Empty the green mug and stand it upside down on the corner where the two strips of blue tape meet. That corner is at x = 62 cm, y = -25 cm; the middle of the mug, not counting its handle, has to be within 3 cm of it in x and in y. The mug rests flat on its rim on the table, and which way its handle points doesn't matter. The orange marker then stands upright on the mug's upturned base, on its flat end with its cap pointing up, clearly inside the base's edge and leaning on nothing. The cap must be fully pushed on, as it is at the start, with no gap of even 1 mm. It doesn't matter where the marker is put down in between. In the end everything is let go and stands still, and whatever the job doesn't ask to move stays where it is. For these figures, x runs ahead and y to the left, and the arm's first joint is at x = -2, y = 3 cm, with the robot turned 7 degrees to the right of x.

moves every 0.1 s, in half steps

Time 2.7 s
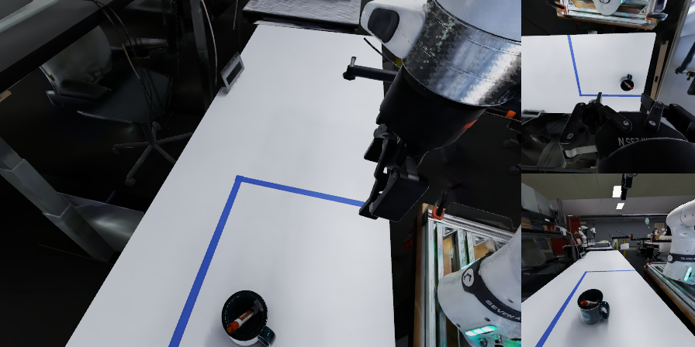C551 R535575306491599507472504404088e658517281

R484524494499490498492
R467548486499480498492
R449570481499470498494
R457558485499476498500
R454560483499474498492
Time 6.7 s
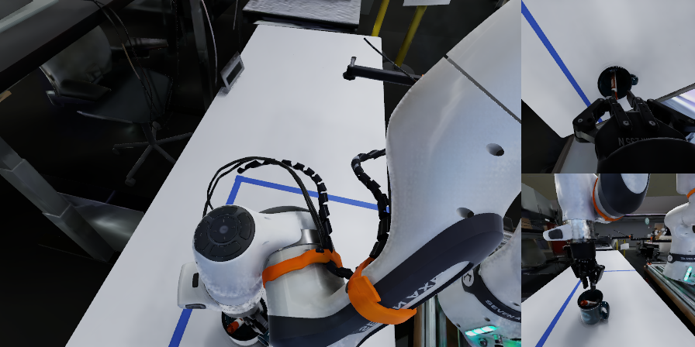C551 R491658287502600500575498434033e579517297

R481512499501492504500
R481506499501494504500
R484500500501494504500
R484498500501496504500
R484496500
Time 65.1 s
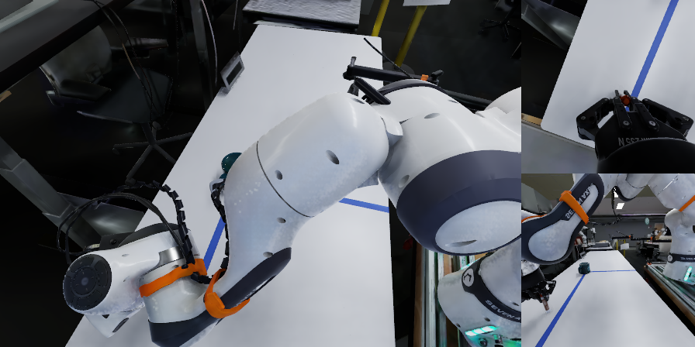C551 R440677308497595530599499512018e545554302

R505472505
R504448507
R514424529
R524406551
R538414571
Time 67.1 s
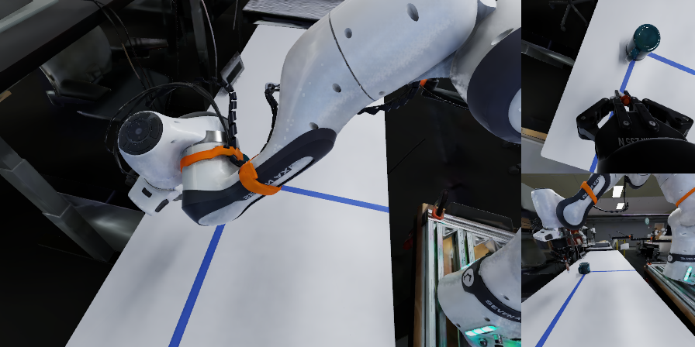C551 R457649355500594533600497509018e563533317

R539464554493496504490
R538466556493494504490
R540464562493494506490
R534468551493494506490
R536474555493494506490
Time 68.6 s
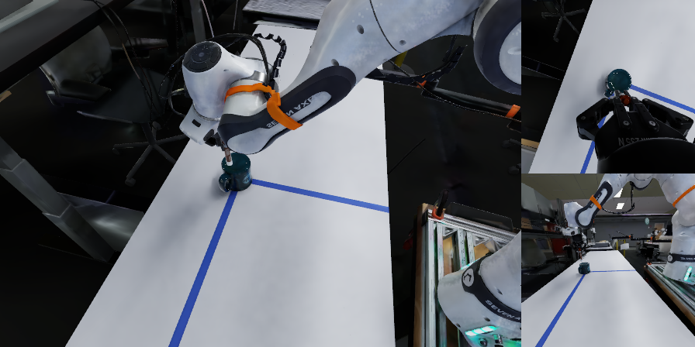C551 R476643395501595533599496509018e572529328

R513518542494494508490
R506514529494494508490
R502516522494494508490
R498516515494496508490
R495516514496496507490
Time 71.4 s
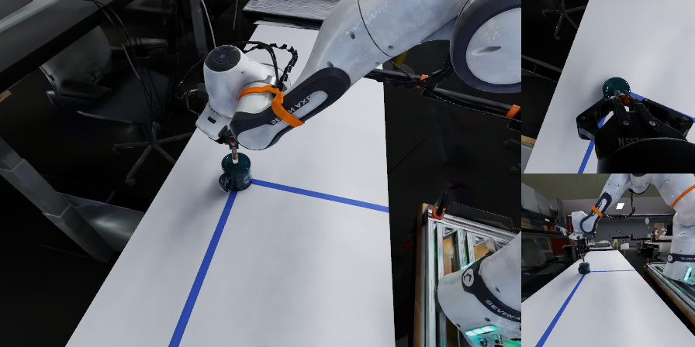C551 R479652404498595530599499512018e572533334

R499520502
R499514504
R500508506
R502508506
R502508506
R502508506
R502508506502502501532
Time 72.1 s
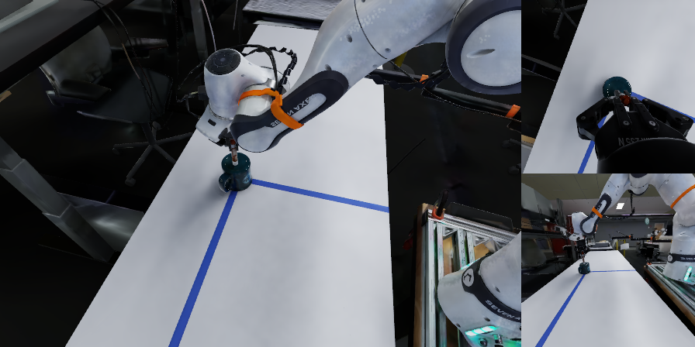C551 R479653404497596529599499512018e572534335

R502508506502502501532
R501508504502502499532
R503504503502502499523
R501498504502502499513
R499492504
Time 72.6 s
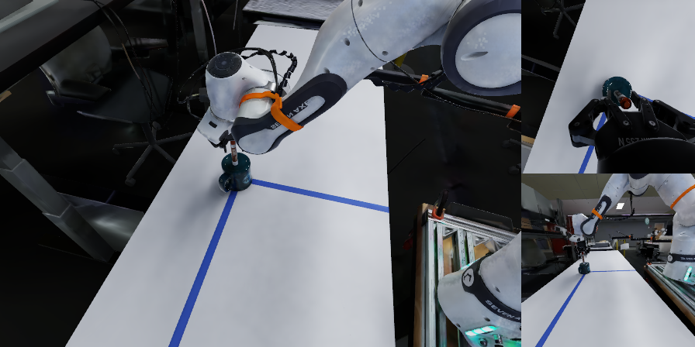C551 R479655404497596529599499511050e571535335

R499492502
R500494500
R502496499
R503498497
R503498497
R503498497
R503498497
R504474491
R506452484
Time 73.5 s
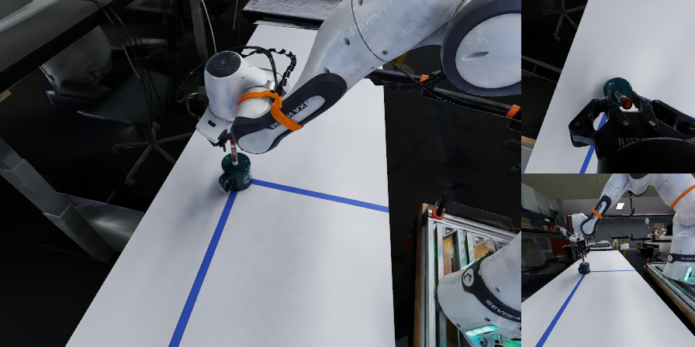C551 R478654404497595530599500512049e571534334

R508430477
R513416470
R516400460
R519388454
R522380451
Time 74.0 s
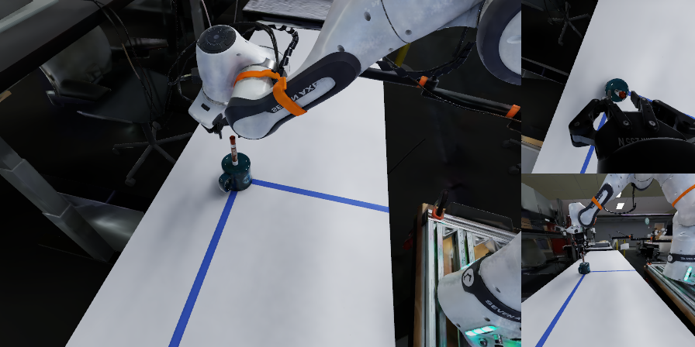C551 R477637402497594533599500511049e575528330

R522376451493498498500
R522414459493498498500
R522454465493496498500
R520490474491496498500
R517508477491496498500
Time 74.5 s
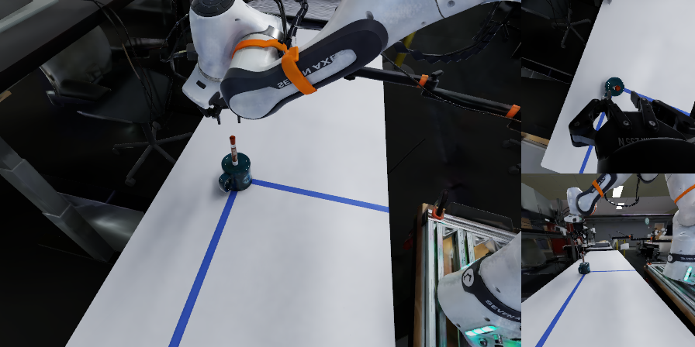C551 R479623399497594534600499510049e581522325

R513512480491496498500
R510506483491496498500
R509502487494498500500
R506496492
R505496497
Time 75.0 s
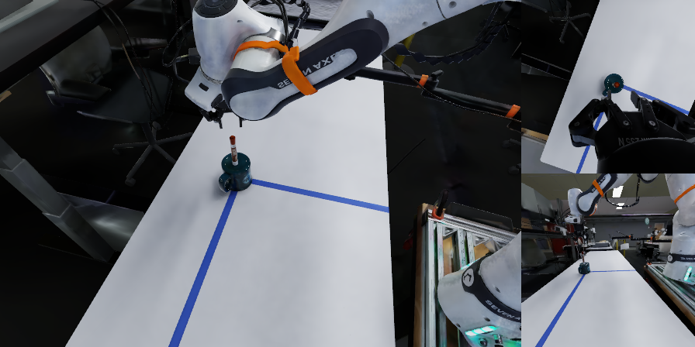C551 R480625397497595530599499511049e581522325

R503496497
hold
hold
hold
hold
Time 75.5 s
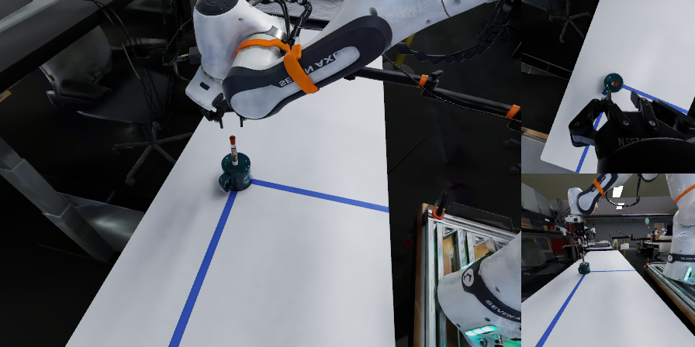C551 R480624396497595530599499511049e582521324

hold
hold
hold
hold
hold
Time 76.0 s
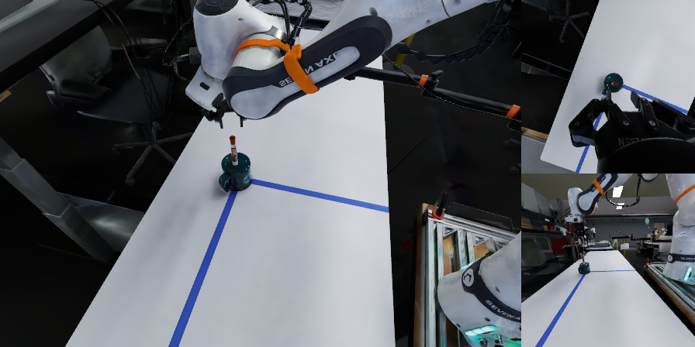C551 R480624396497595530599499511049e582521324

hold
hold
hold
hold
hold
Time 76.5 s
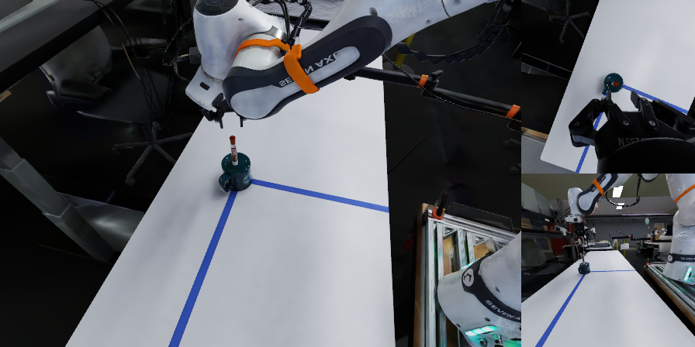C551 R480624396497595530599499511049e582521324

done
